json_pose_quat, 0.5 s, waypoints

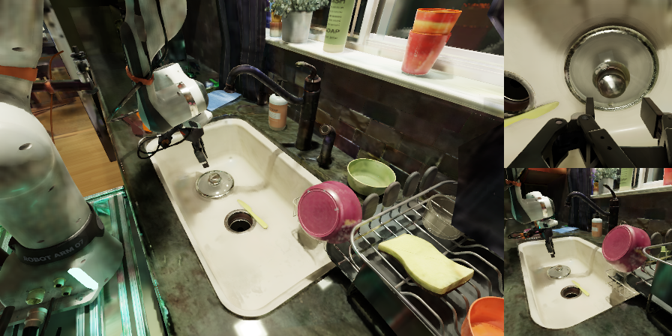R 363 288 -79, 19 -6 -98, 25 97 -1, 50. Camera 180 -415 452, 37 69 -62, 88 -48 0
{"arm": {"position": [0.363, 0.288, -0.079], "rotation": [0.098, 0.125, 0.987, -0.018], "gripper": 0.050}}

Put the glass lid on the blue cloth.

{"arm": {"position": [0.369, 0.276, -0.111], "rotation": [0.105, 0.174, 0.979, -0.027], "gripper": 0.066}}
